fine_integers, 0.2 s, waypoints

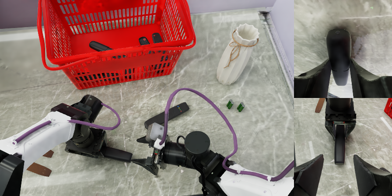R 222 27 120, 25 95 -20, 97 -25 1, 56. L 252 148 17, 0 0 -100, 97 -25 0, 35. Camera 14 0 870, 44 0 -90, -1 -100 0
22187,2717,12047,-15622,-12129,-12796,5563,25182,14836,1681,-24837,-19204,62,3529

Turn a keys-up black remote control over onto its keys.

22201,2712,12052,-15624,-12126,-12799,5592,25267,14757,1773,-24909,-19260,38,5032
